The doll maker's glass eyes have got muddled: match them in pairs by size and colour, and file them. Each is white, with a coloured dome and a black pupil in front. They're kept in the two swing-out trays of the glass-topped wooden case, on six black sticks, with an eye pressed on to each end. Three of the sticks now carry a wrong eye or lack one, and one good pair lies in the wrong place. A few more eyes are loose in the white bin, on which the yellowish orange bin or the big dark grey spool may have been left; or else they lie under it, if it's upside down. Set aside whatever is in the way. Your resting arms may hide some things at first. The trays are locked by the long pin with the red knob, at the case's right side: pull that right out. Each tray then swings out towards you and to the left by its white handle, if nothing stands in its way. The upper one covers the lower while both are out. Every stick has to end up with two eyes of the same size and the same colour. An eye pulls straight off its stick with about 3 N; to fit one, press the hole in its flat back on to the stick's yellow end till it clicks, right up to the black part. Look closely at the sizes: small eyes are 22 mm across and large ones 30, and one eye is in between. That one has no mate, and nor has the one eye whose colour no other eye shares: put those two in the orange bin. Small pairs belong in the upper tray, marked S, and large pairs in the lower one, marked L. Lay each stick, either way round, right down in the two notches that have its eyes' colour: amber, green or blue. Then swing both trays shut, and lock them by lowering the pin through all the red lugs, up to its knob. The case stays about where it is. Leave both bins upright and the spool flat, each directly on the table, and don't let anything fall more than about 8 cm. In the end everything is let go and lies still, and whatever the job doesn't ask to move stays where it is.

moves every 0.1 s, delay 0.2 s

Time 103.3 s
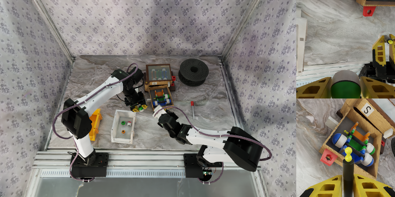C561 R522713351478558578567451555010 L490694343538590478591468526029

R503494514485474488491 L500504499
R504497514485475488490 L500503499
R503499515485475488491 L501503500
R503499516485476489491 L501502500
R501498517485476489491 L501502500
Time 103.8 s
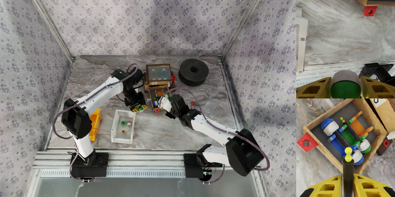C561 R528711360474576559546456577010 L489694343537590478591468526029

R501498517485477489491 L501502500
R499500517485477488491 L501502500
R500502516484478488490 L501502500
R498505516483478488490 L501502500
R498506516482479488491
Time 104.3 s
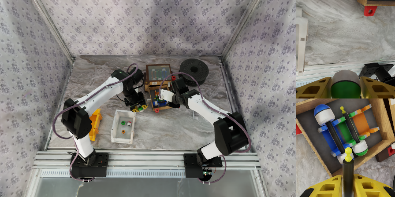C561 R531712370478590538521467592010 L489694343537590478591469526029

R494508516483480487490
R492509515483480485491
R486512514485482486491
R483513513486485488491
R486511503489488491491
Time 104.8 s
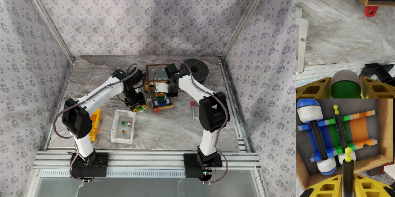C561 R527715383487598518497482598010 L489695343537590477591469526029

R488511500491491493490
R491509500493493494491
R490509504495494496491
R490509504496494497490
R492509501496495497491
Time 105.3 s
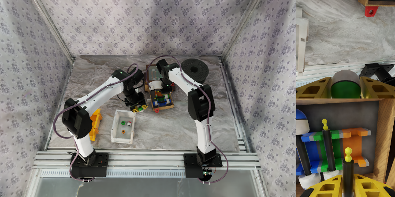C561 R521719388492599510486489598010 L489695343537590477591469526029

R493506501496496497491
R494506500497496498491
R494506500497496498490
R494507499496496498491
R493507501497496498491
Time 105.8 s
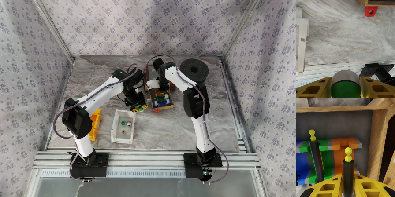C561 R518721390493599509483490598010 L489695343537590477591469526029

R495505499497497498491
R498504495496497498490
R499502495497497498490
R500503495497498498491
R500503495497498498491
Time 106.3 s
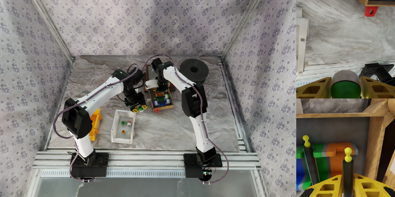C561 R517722391494599508482491598010 L489695343537590477591469526029

R499503495497498498490
R499503496497498499491
R499502497
R500501498
hold
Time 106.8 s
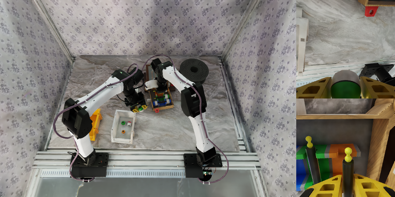C561 R517723391495600506480493598010 L489695343537590477591469526029

hold
hold
hold
R499507503502500501490 L491504511506497500490
R497515505503500502491 L482509522511494501490
R498520502502500501491 L473500525513491500490
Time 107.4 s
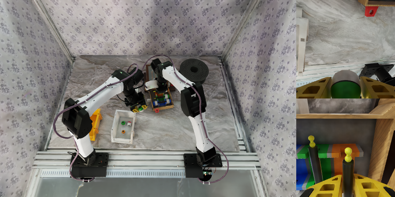C561 R517723390495600505480494598010 L489696343537590477591469526029

R499523499501500500491 L469482527516489498490
R499519500 L479473521515492496490
R499515501 L488476514513496497490
R499512501 L495486508509499499490
R499509501 L496492507507499500490
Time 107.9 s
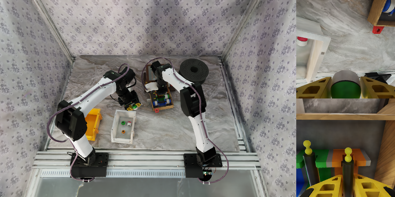C561 R517728390495600505480494598010 L481696348539591486588467533029

R499508500 L496492507506499500490
R499508500 L496492506506499500490
R499508500 L497491506506499500490
R499506500 L497492505505499500490
R499505499499500500514 L498495503503499500490
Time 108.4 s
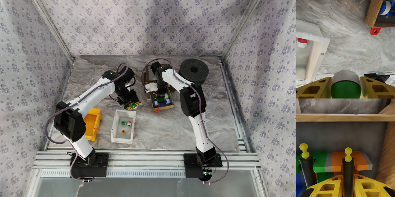C561 R517729390496600506480493598010 L481695349539591489588466533029

R499505498498500500508 L499498502
R499505498498500501506
R499503498
hold
R498499499
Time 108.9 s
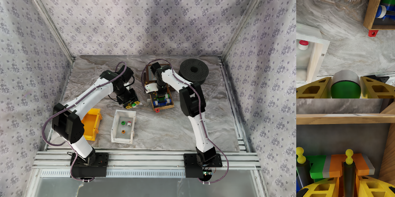C561 R517731390496600506480493598018 L480694350539592492588465532029

R499499499
R499499499
hold
hold
hold
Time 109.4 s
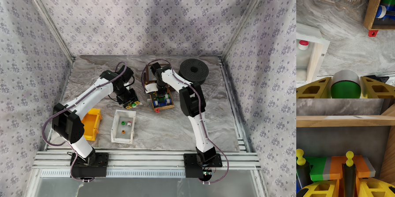C561 R517731390495600506480493598018 L480694350539592492588465532029

R502484498
R503469496
R503467496
R504461496
R505458495501500499500
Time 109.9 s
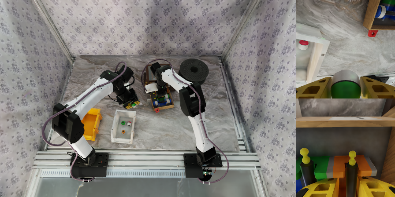C561 R517729389495600504480495598018 L480694350539592492588465532029

R506451493501502499500
R507445490501503499500
R509456479498503497504
R510467472496502496500
R510477470495502495500
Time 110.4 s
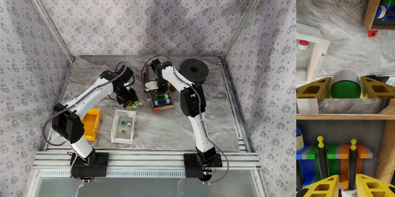C561 R518722387497600501480499598019 L480694350539592492588465532029

R509484470495502495500
R506489481498502496500
R504489492502502498500
R502487500505502500500
R501488503506502501500
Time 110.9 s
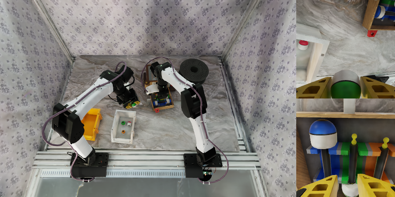C561 R519722379501600492479508597021 L480694350539592492588465532029

R499488507508502502500
R497487510509502502500
R497487511509502502500
R497485510509503502500
R498485508507503502500
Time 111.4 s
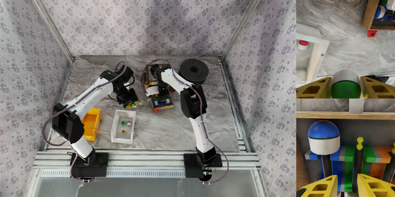C561 R519725379501600493479507598021 L480694350539592492588465532029

R499483506507502501500
R499482506506502501500
R500482505506502501500
R500482505506502501500
R500482505506502501500
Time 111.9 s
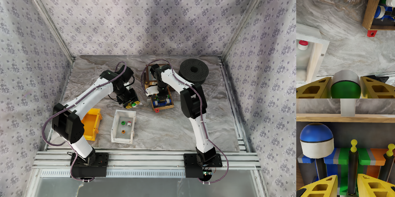C561 R519726380500600494480506598021 L480694350539592492588465532029

R500486504505501500500
R501493502
R502501501
R502504500
R501503500
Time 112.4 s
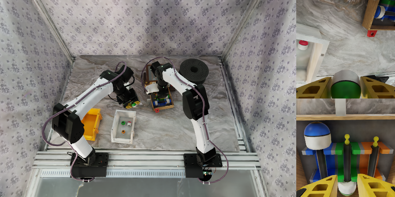C561 R518720381499600499481500598021 L480694350539592492588465532029

R501503500
R500503500
R500502500
R500502500
R500502500
R500502500
R500502500
R500502500
R500502500
hold
R500502500
R500502500
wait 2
R500505501
R499508502
R499511503
R499512503
R500513502
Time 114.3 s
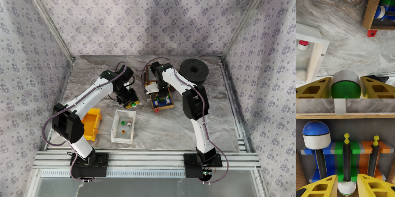C561 R518721381499600500481500598021 L480694350539592492588465532029

R501513500
R502513499
R502511498
R501508499
R501506499
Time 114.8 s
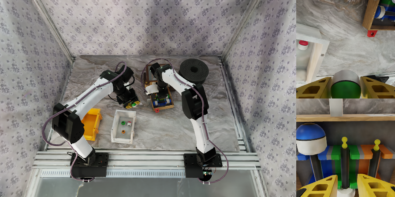C561 R518724381499600500481500598021 L480694350539592492588465532029

R502506499
R502506498
R502506498
R502505499
R501503500
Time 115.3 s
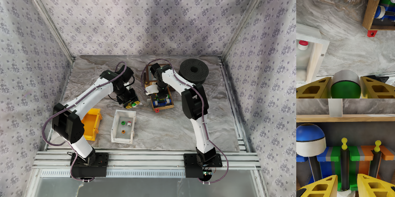C561 R518725381499600500481500598021 L480694350539592492588465532029

hold
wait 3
R499503502
R499507503501500501500
R499511502
R500513499500499500500
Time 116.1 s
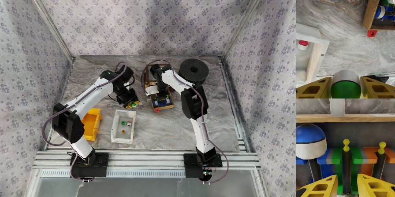C561 R518726381500600499481501598021 L480694350539592492588465532029

R500509499
R500504501
hold
hold
R500500500500499500478
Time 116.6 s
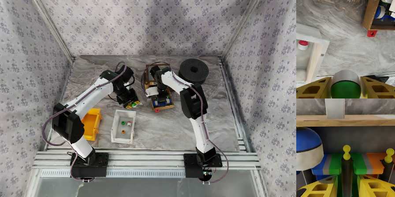C561 R518729381500600499481501598021 L480694350539592492588465532029

R500500500500499500478
R500500500500500500491
R500500500500500500491
R500500500500500500491
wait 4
R501485498
R502471496
R503464495
R503456494
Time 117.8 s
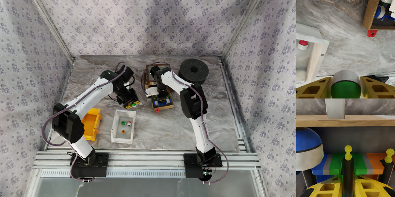C561 R519729381500600499480501598010 L480694350539592492588465532029

R503450493500500500491
R501444498503500501491
R498438504506500503491
R496450510513499507491
R495463513519497509491
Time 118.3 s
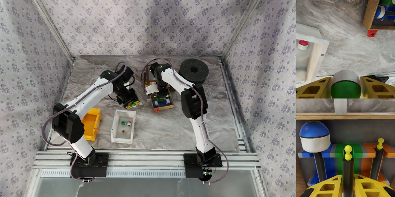C561 R518720382500600499481501598010 L480694350539592492588465532029

R498469510523497511491
R496468514526496512491
R495463519529496513491 L513497508503498493490
R494459523531496514491 L525493517505497486490
R493460523528497513491 L529492519506496485490
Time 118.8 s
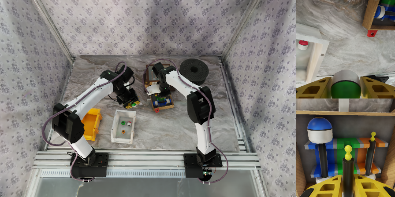C561 R519717380493599513477486596010 L480694350540591492588465533029

R495459522530497513491 L528495519507495481490
R497458522532496514491 L525499518508494478490
R497456517534495516491 L524500516510492475490
R493450518535493519491 L523491518513491472490
R491446520538493520491 L527478521518491469490
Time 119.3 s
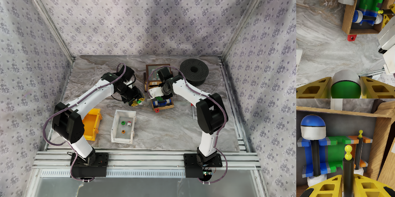C561 R521715380483592535474461589010 L488697355556583498577449538029

R491445521539492520491 L529473522520491467490
R491444519539492520491 L529480521519490467490
R490441519540492520491 L528487520517490467490
R490443519540492520491 L526483522519489468490
R491446518540491520491 L524476525521487468490
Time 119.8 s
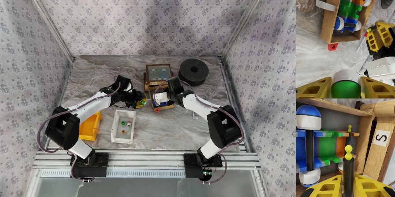C561 R524712379469575559475434571010 L494702359576563515552426542029

R496457513535493516491 L524471524521488469490
R501464508531495513491 L523473521520489471490
R498459510526497511491 L520475519518489472490
R494452513522497511491 L517474518518488473490
R490447517520497511491 L515477515517488474490
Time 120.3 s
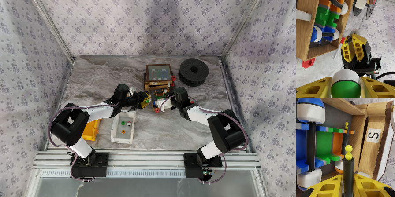C561 R527716377461559571476419554010 L501703364588536531523410538029

R491451515517498510491 L514479513516487475490
R492455512515498509491 L514478513515489479490
R493458511514498508491 L513475513514491483490
R493462510513498507491 L512470514514493486490
R495471508510499505491 L511468514513494488490
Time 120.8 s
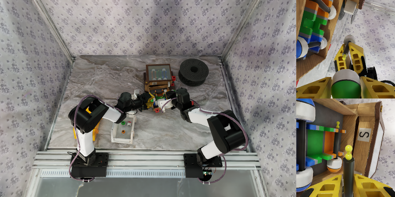C561 R526710379458550575479414546010 L508708367590518540503406534029

R496483505506499503491 L510470512512495490490
R498491504503500502491 L508476509510495492490
R499495503 L508481508508495494490
R500497502 L508484508507495495490
R500498502 L508484508506496496490
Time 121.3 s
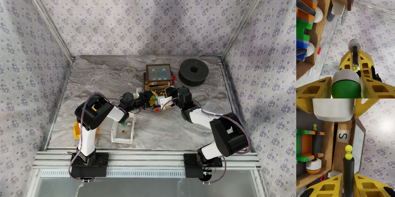C561 R525703381455542579483409539010 L511705371590511543497405530029

L506485507506496496490
L504487505505496497490
L502491503504496497490
L501492503504496498490
L501492503504496498490
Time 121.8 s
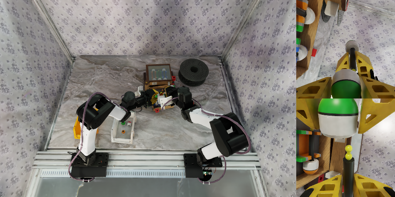C561 R524702381455541579483409538010 L513703372590509544496404528029

L501491503504496497490
L501491502504497497490
L501491502504498497490
L500491502504499498490
L500492501503499498490
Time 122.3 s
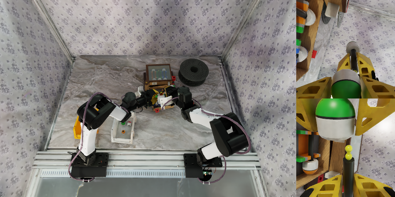C561 R524702381455541579483409538010 L513703373588508546495404527029

L500494500
L500496500
L500498499
hold
hold
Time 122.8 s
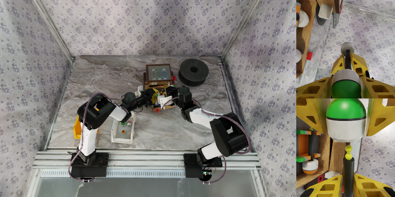C561 R524702381455541579483409538010 L513701373588505547493403525029

hold
R499503501499502500491
R498505503500504500491
R497505503500503500491
R498506502
R496506501
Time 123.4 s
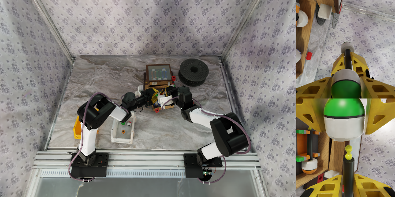C561 R525702382456541580485409538010 L513701373588505547493403524029

R496505500
R495505500
R495505500
R496505499
R498502500
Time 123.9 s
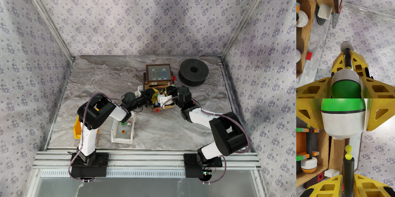C561 R525703382457541580485409538010 L513701373588505547493403524029

hold
hold
hold
hold
hold
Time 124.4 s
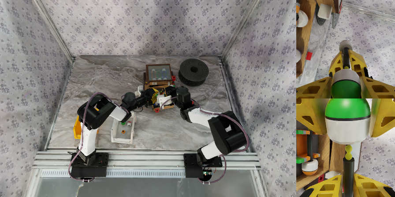C561 R524703382457541580485409538010 L513701373588505547493403524029

R497502498
R494502497499499500491
R492502496499498500491
R493502496499498500491
R493501496500498500491
R492501496500497500491
R489501493499495501491
R487502492499494501491
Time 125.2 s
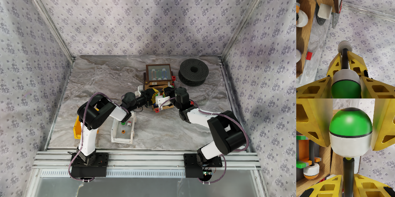C561 R522703381456541580484409538010 L513701373588505547493403524029

R486501491498493501491
R486501491498493501491
R484501490498492502491 L501499500
R483501489498491502491 L502498499500501500490
R482501488498491502491 L503497499
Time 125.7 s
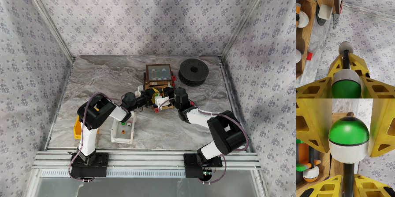C561 R520703381455541580484409537010 L513702373588506548493403524029

R480500487498489503491 L504496499501502499490
R480500487498490503491 L504496498
R481500488498490503491 L504496499
R481500488498490503491 L504496499
R481500488498490503491 L504496499
R481500488498490503491 L504496499
R481500488498490503491 L504496499
R482500488498490503491 L504496499
R482500488498490503491 L504496499
R482500488498490503491 L504496499
R491500494499495501491 L502498500500501500490
R501500500500500500491 L500500500500500500490
L500500500500500500514
L500500500500500500512
L500500500500500500508
R506500503
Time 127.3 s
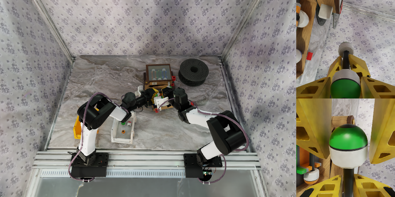C561 R518703379453541578483409537010 L513702373588506547493403524041

R507500504
R506500503
R505500503
R505500503
R504500502
R503500501
L489492493503501498500
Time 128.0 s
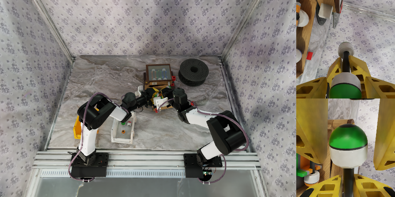C561 R519703380453541578483409537010 L513702373588506547493403524040

L479484486505502496500
L480484486505502496500
L474486485505501497500
L468491485504500498500
L463502499498495502500
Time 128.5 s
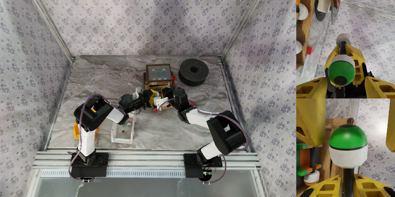C561 R519703380453540578483409537010 L509699369589503545492403522040

L466506517494490504500
L478507520494491504500
L474514521491489506500
L467517522489488507500
L457515527488485507500
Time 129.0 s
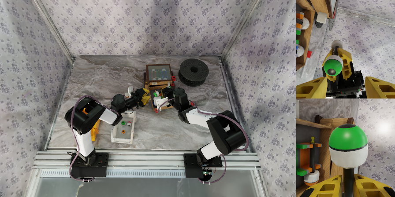C561 R519703380453540578483409537010 L499698370586505551492403524040

L461514523490486506500
L462515522489485507500
L461516523488485508500
L456513528488483508500
L462510526490484507500
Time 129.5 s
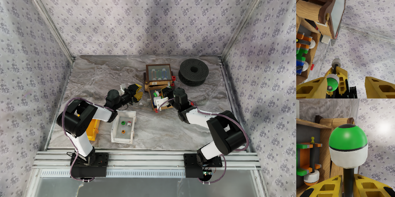C561 R519703380453540578483409537010 L487698379577514562493405530040

R501507495492501496491 L464513522487485511500
R502513490485502492491 L464518519483486514500
R502518490478504489491 L467521512479489518500
R502518491476505489491 L473526505475492520500
R501515491474506488491 L479533496472496521500
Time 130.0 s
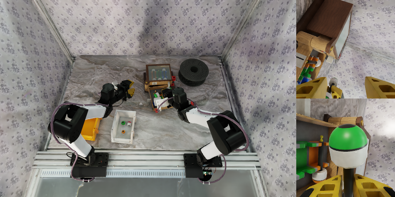C561 R520707379457551574479414547010 L475697388565529570497408540040

R502518488471506487491 L480537492470497521500
R504522486469506485491 L478542490469497522508
R506528483467507484491 L477545489469497522508
R508531479465507483491 L477544488469498522505
R509529478465507483491 L477546486467498523500
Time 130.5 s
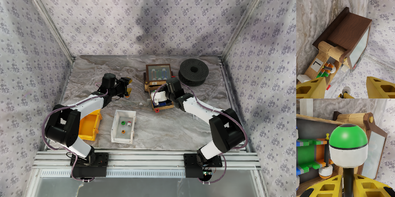C561 R519706381468572561475431568010 L472700388557557560515421560048

R509526477465507483491 L478546484466498524500
R510524475465507483491 L478542481467499524500
R510523473464507484491 L478540479467499524500
R510523470463506484491 L477540476467499524500
R512522470464507484491 L476539476466498524500
